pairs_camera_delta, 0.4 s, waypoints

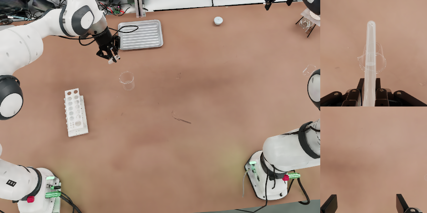R 464 -396 1000, 1 42 91, 97 -23 10, 88. L -207 -226 1183, 28 56 78, 62 -72 30, 18. Camera 1223, -1 -39 -92

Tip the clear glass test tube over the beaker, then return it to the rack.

L: position x=+6 y=+14 z=+17 rotation rx=+11.1 ry=-13.1 rz=+5.0 grip=-18
